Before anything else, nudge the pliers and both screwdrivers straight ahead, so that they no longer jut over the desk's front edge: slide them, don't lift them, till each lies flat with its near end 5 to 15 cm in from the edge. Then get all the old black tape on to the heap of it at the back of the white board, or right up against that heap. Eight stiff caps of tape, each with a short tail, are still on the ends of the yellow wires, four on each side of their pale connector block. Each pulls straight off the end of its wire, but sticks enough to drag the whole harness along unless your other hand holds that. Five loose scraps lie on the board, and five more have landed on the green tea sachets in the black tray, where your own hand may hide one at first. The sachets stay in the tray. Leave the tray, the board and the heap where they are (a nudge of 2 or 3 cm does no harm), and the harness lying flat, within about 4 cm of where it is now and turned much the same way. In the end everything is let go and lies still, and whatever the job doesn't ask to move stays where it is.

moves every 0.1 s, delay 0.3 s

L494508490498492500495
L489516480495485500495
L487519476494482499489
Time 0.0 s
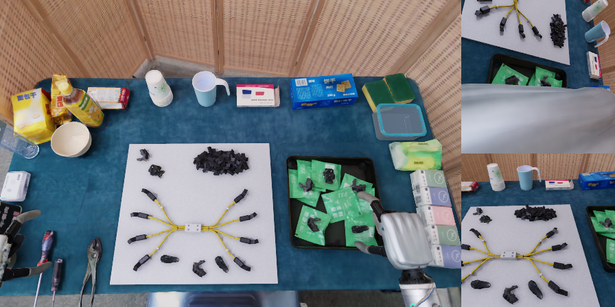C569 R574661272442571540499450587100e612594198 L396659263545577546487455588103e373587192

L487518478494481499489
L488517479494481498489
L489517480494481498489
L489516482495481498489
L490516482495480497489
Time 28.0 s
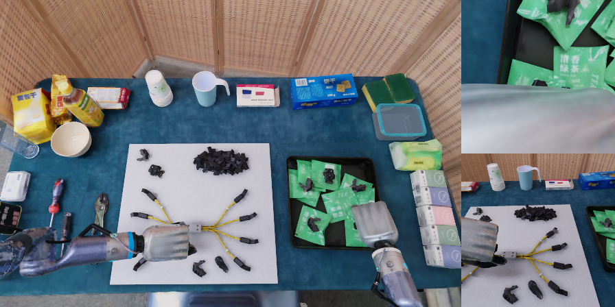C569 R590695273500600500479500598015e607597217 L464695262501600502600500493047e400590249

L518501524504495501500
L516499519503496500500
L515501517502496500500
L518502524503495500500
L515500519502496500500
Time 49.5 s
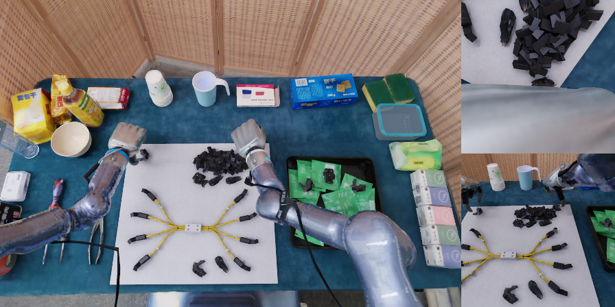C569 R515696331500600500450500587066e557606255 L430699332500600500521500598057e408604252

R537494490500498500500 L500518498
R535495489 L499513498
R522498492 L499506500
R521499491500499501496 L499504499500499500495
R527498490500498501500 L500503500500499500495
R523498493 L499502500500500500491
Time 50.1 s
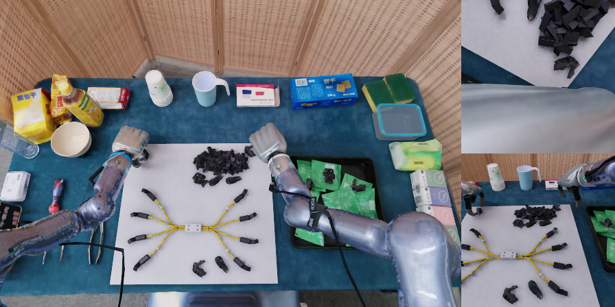C569 R529694327501600500449501586066e569603253 L430705332500600500521500598057e410609251

R521498493500499500500 L499501500500500500489
R525499490500497501500 L499501500500500500489
R524499493 L499501500500500500489
R523499493 L499501499500500500489
R525499490500498501500 L499501499500500500489
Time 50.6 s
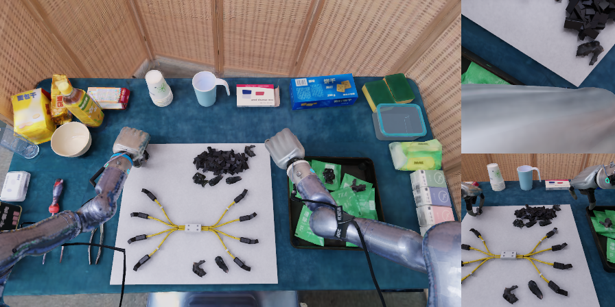C569 R541694322500600500446500584066e580601248 L430707332500600500521500598043e410610251

R523500493 L500500500500500500495
R522500493 L500493500500500500495
R526500491501498500500 L500485500500500500495
R524501493 L499486501501500500505
R522501495e510498490 L503483501
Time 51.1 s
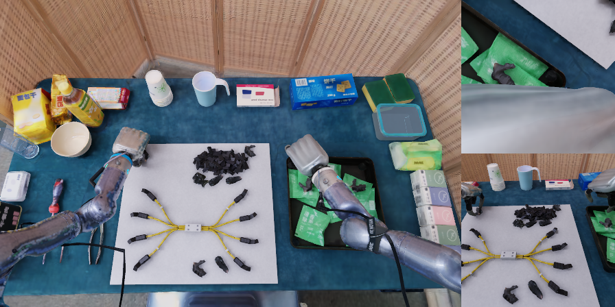C569 R553694318500600500445501583066e590601241 L430707332500600500521500598040e410611251

R520501494500499501500e510498489 L509481499
R526503493 L509479502
R516501497 L504488501
R511500499500499499500 L500496501
R511500498
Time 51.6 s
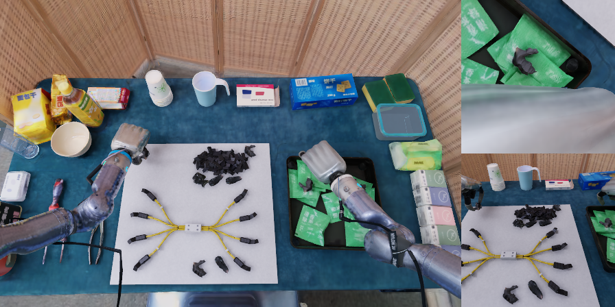C569 R563695314499600500443499582066e597601234 L432699331500600500521500598040e409604252

R514501497
R511501498
R509501499
R509500499
R508500499
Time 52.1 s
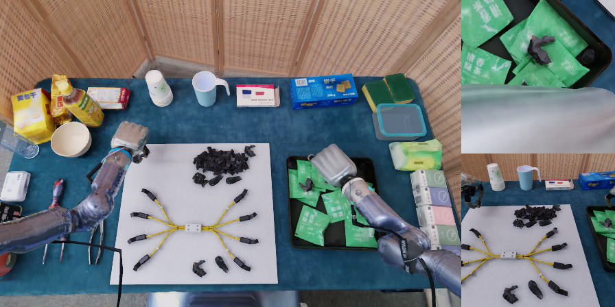C569 R570696312500600499442500581066e599601230 L433697331501600500521500598040e409601253

R508501498501499500500
R508501498
R506501499
R502499501
hold
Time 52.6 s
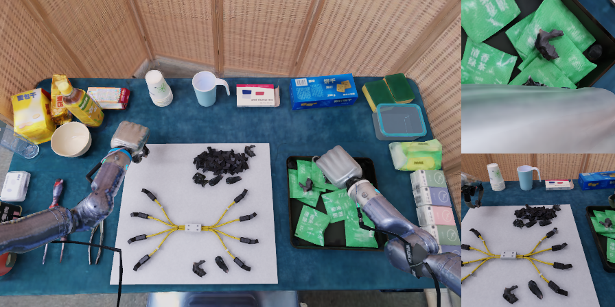C569 R573696311499600500441500581066e600601229 L433696331500600500521500598040e409601253

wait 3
R501507501 L515499502500502500500
R501515501 L530498504500505500500
R499513499 L526499502499505500500
R498510499 L524502502499505500500
R499509501 L529502504500506500500
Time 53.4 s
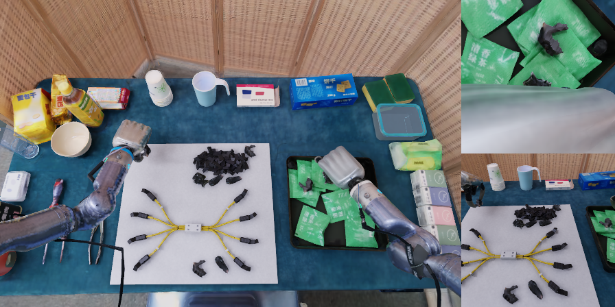C569 R575698311500600500441499581066e600602229 L436696332500600501523499597040e411601253

R499508499 L527502502500506499500
R499505500500500500495 L527503502500506499500
R499505500500500500495 L531503504500507500500
R499504500499500500489 L529503502499507500500
R499502500499500500489 L528504502499506500500
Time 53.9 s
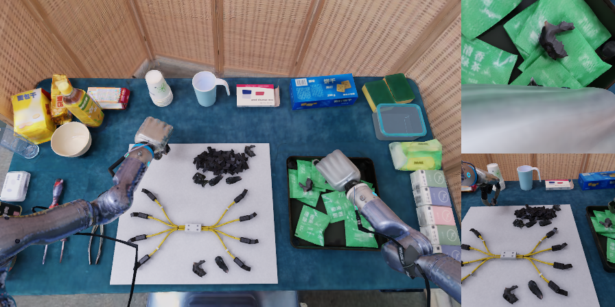C569 R575702311500600500441500581065e598606230 L449696334500600500532500595040e417602256

R499502500500500500489 L530505504500507500500
R500502499500500500489 L527505501500506499500
R500501499500500500489 L525510501499505499500
R500501499500500500489 L528515504500506500500
R500493499500500500495 L523519499499506500500
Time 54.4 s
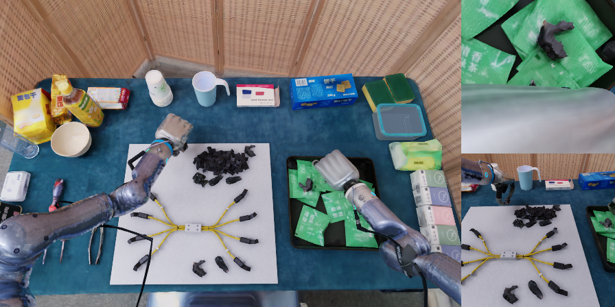C569 R575703311500600500441500581046e598607230 L464698336499600500543500590040e425605257

R500484500500500500495 L511520497499503500500
R494474502500500500495 L501511499500500500518
R489472503500500500505 L500504498500500500518
R489480502 L501501499500500499508
R494492501 L500500499
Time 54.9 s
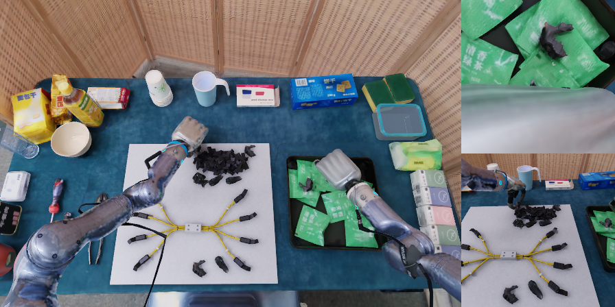C569 R575701311500600500441500581044e599605229 L472704337500600500550500587040e432613256

R498499500
L500492499499500500519
L499485500500500500519
L500486502501500500510
L499491498
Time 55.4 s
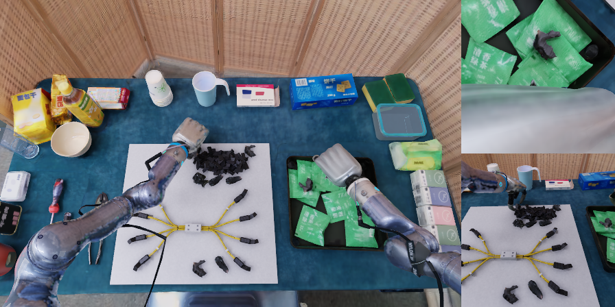C569 R572693311501600500441501581044e601599229 L473705336500600500550500587051e431613255

L500491495
L498491497
L498493498
L499494497
L499494497
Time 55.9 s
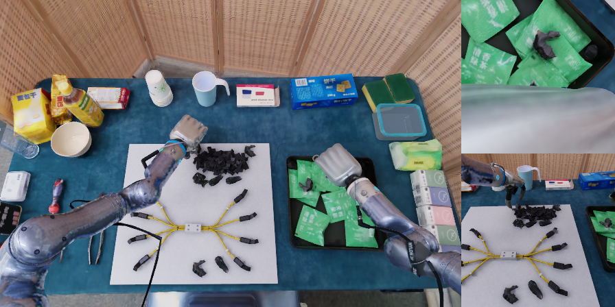C569 R572693311501600500441501581044e601599229 L472699336499600500550500587062e429607257

L498493498
L499494498
L500497499
hold
hold
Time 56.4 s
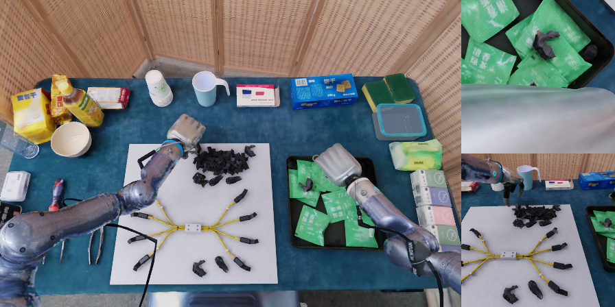C569 R572693311501600500441500581044e601599229 L471696334499600500550500587062e427604258

hold
R486498505 L505498485499502498496
R472497511500501500500 L509496471499503498500
R476497508 L505498479
R477498507 L504497481499502498495
R475498511500502500500 L505496473499503498495
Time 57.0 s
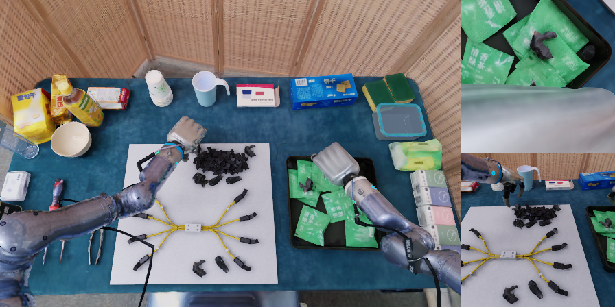C569 R569693313502600500441501581044e600599230 L473695330501600499552500586062e425602258

R476498509 L506498478499503498500
R478500508 L505498479499503498494
R475501511500502500500 L506498473499503498495
R478500509 L507499477499503498500
R479502508 L506499478499503498494
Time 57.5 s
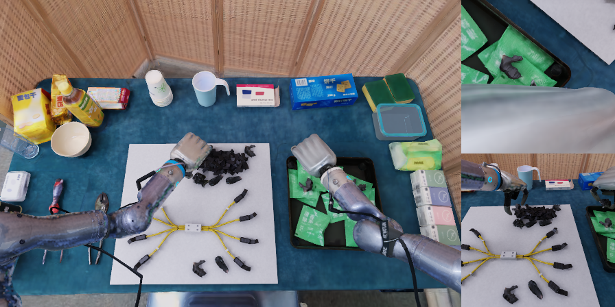C569 R556691318500600500443500582044e593599239 L476694318503600497556501583058e420599257

R476503512500502499500 L506499473499504497495
R478501509 L507501476498504498500
R480501509500502500500 L505501478499503498493
R477502513 L507499473499504498495
R479501510 L506501476498504498500
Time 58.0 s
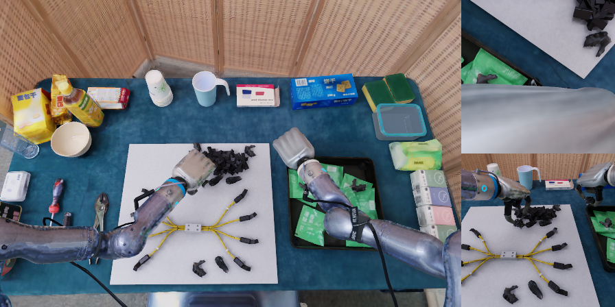C569 R543692323499600500444500583044e583600247 L480694304507600494562500579049e416599256

R480502509501501499500 L506501478498503498492
R477503513501503499500 L507502472498504497495
R478501509 L507502476498504498500
R480503510 L506501476498503498494
R477504514500502499500 L508501471498504498493
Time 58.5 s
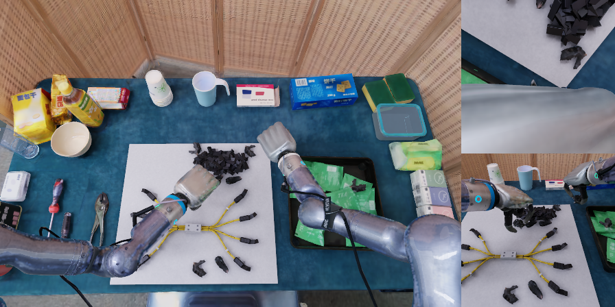C569 R531693328500600500447500585044e572601252 L483694292510599491566500575038e413600255

R479503509 L507502476498504498500
R480504509 L507502477499504498500
R477506513500502499500 L508503471498504497500
R479505509 L508503475498503498500
R482509508 L507502478499503498500
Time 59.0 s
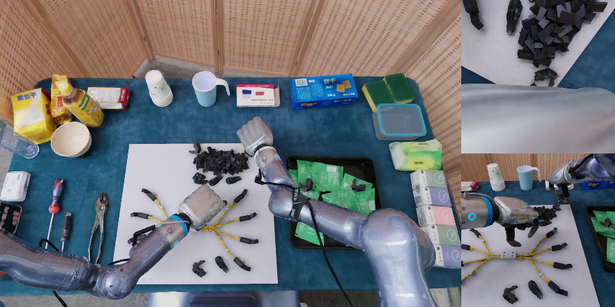C569 R519694333499600500448500585044e559604255 L486695279512598487572500570031e411604253

R482513512501502499500 L509503471498504498500
R484510507 L507504475497504498500
R493511502 L507504477498503498500
R501512504 L508505472499503498500
R501510502 L508504475498503498500
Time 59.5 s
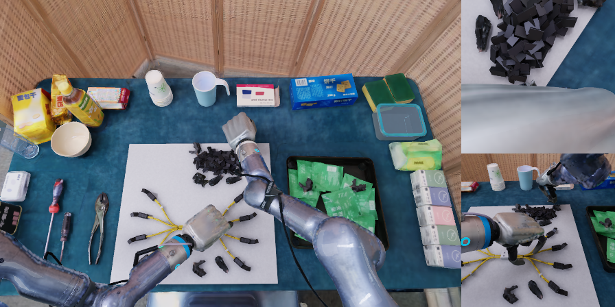C569 R509698338500600500450500587044e546610255 L490696267514597483576500565031e411608252

R501504500500500500518 L507504478498502499500
R502499502500501500518 L508505475498503499500
R503498502500501500508 L508504475498503498500
R502498502 L503501490
R502497502 L501500498
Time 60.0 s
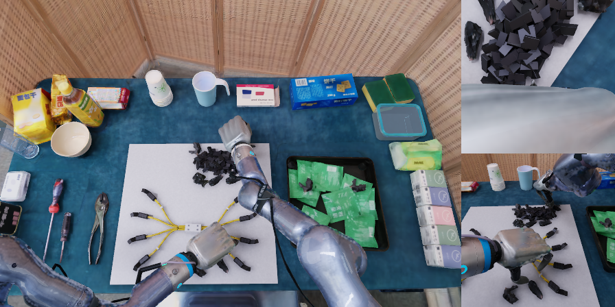C569 R506703338500600500449500586045e541615252 L493699256515597480579500561031e412614250

R501490501501500500520
R501484501501500500520
R502487501500500500511
R502490498
R503492496
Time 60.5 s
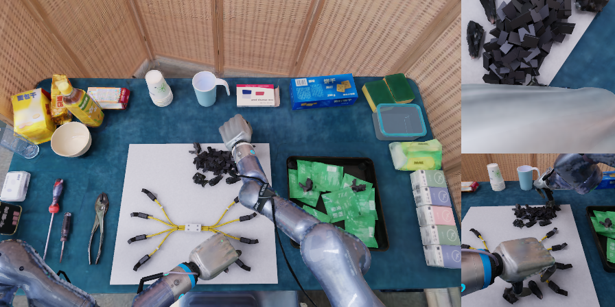C569 R507701338500600500450500587059e542614253 L495700249516596478581500559031e412617249

R503492497
R503493497
R503494497
R504494497
R504494497
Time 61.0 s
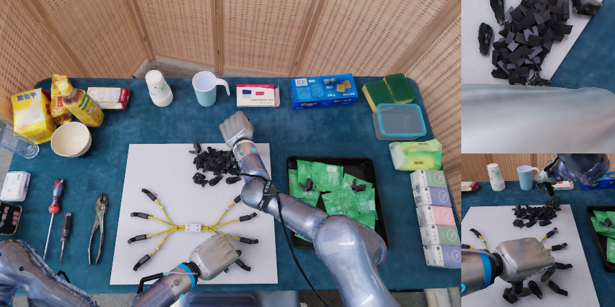C569 R507695337499600500450500586067e546607256 L495700249516596478581500559031e412617249

R504495498
R503498499
R502500500
hold
hold
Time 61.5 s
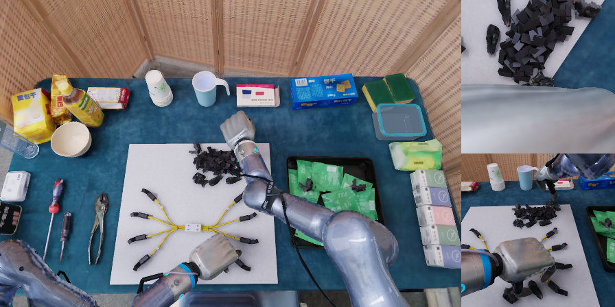C569 R508692336499600500450500586067e548604256 L495700249516596478581500559031e412617249

hold
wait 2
R514498495500501500500 L500508499
R528497490 L499516499
R536496489500503500496 L499516498
R535496488 L500512499
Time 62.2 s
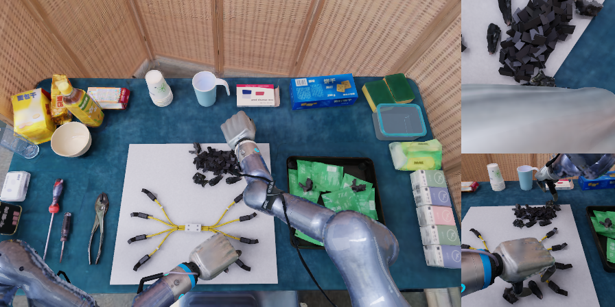C569 R509692335500600500450500587067e549603256 L495700249517596478581500559031e412618248

R521497493 L501507499
R522498493500502500500 L500504499500500500495
R527498489 L500503499500500500495
R523499493 L499503500500500500494
R523499493501502500500 L500502500500500500489
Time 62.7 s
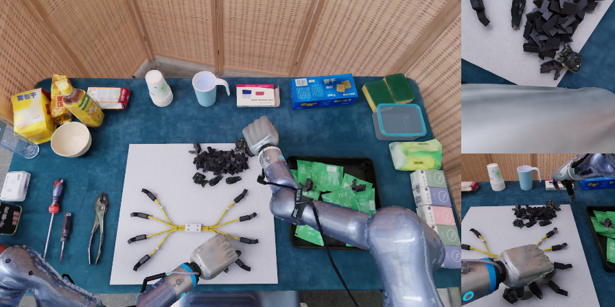C569 R524691330500600500453500588067e562600256 L495706249517596478581500559030e413622247

R527499489501502500500 L500501499500501501489
R522499493 L500500499500501500492
R522499493500502500500 L500500499500500500494
R527501490 L500500500500500500495
R523501493500502500500 L500500500499500500495
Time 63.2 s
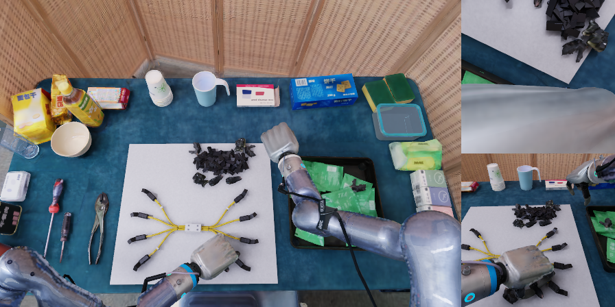C569 R537691326500600500456500590067e572598253 L495707249516596478581500559011e413622246

R522501492500502500495 L500492500500500500495
R526501489500502500495 L500484501500500500505
R524501493 L501488501
R522500493500502500500 L500484507
R526501490 L499475512
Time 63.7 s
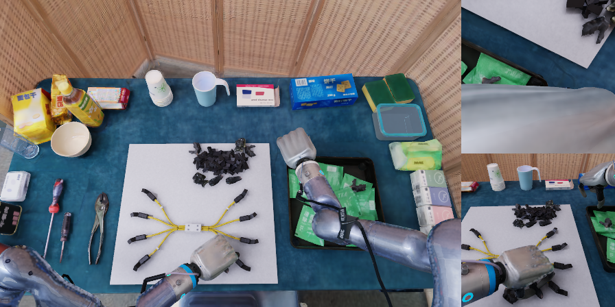C569 R546691322500600500457500590066e579598249 L495706249516596477581500559009e413621247

R523501492500502500500 L500481510
R522501492500502500500 L500494503
R526502490500502501500
R523501493
R521501493500502500500
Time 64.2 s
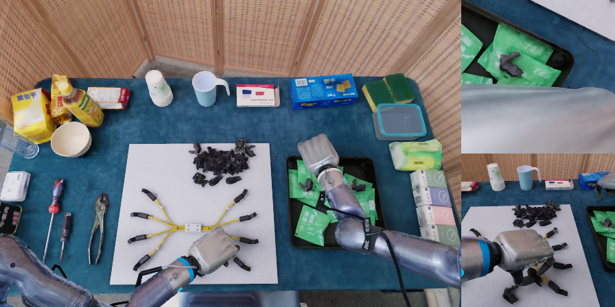C569 R561692317500600500461500592064e588597243 L495697252517596478581500559009e412614250

R526502491
R523503492
R523503493500502499500
R527503492e509500489
R523503493
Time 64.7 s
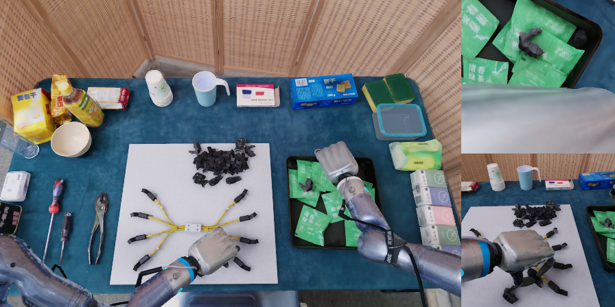C569 R573693312500600500464500593064e594597237 L495697252516596477581500559009e412613250

R522503494500501499500
R521504493500502500500
R525504493
R513501497
R511501497
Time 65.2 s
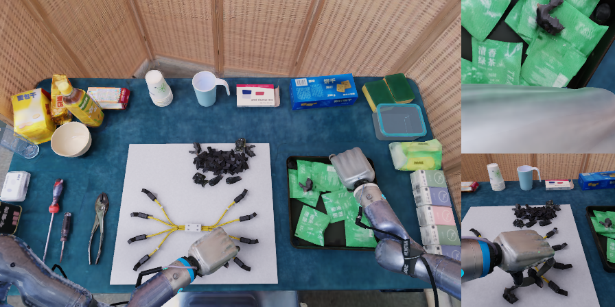C569 R584695308500600500466500594064e598597233 L495697252516596477581500559009e412613250

R510501498501501501500
R513502497
R509501498
R507501498
R506501499
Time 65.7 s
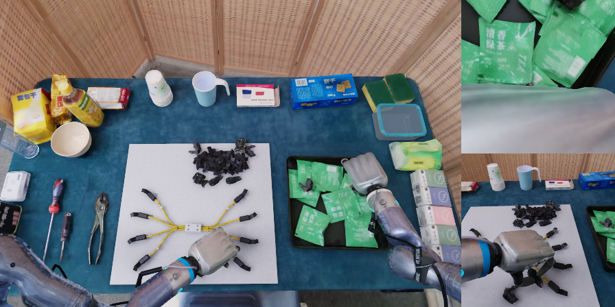C569 R591697306500600500468500595064e601598229 L495697252516596477581500559009e412613250

R506501499
R506501499
R505501499
R503500499
R500500500
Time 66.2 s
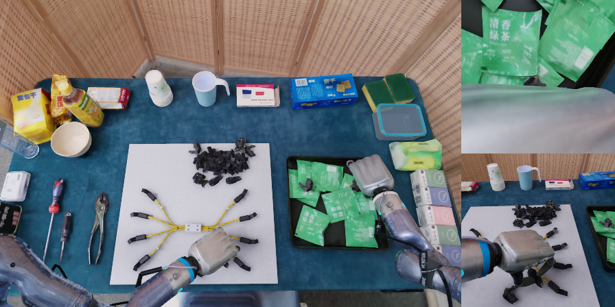C569 R595697305500600500469500595064e602598227 L495697252516596477581500559009e412613250

hold
hold
R499507501 L495498514502500502500
R499515501500501500500 L490496528505501503500
R499512500 L492497523504500502500
R500509500 L493498521504501503500
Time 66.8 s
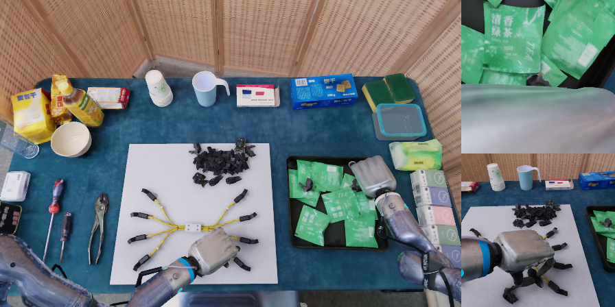C569 R596698304500600500469500595064e602599226 L495697252516596477581500559009e412613250

R502509501 L491497527505502504500
R500508499 L491497525504500503500
R500505499500500500495 L492498523504501503500
R500504500500500500495 L490499528505502504500
R500503500500500500489 L491498525505501503500
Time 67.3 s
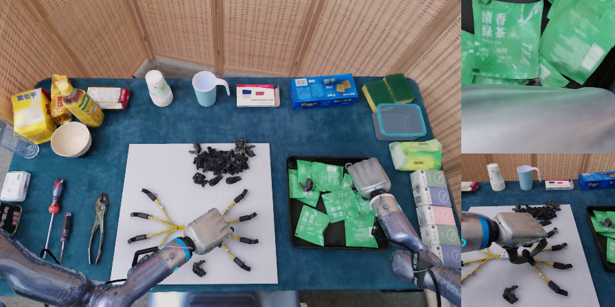C569 R596703305500600500469500595064e601604227 L490695266510598485582500558009e411605253

R500502500500500500489 L493499523505501503500
R500501500500500500489 L491500529506501504500
R500501499500500500489 L491499525505500503500
R500501499500500500489 L492500522505501503500
R500501499500500500489 L491501528506502504500
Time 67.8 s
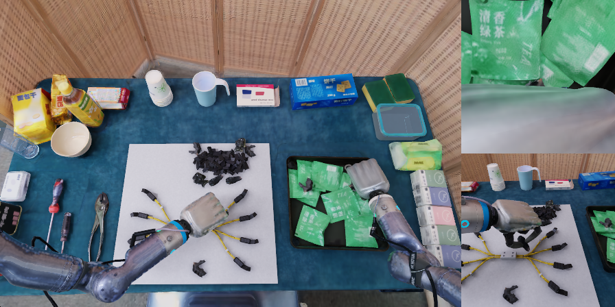C569 R596705305500600500470500595047e600606227 L486694278504600493583501556009e411600254

R500501500500500500489 L492500524505501503500
R500493500500500500495 L492500523505502503500
R500485500500500500495 L490501529506502504500
R501487501500500500495 L491500524505501503500
R494482503500500500505 L493501522505501503500
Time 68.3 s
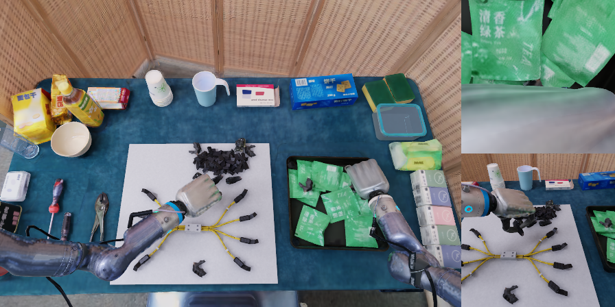C569 R596705305500600500469500595039e600605227 L481694291498600502584500554009e411598254

R487475502 L490503528506502504500
R489478504 L492502523505501503500
R495491503 L493504521504501503500
L491506527505502503500
L492504523505501502500
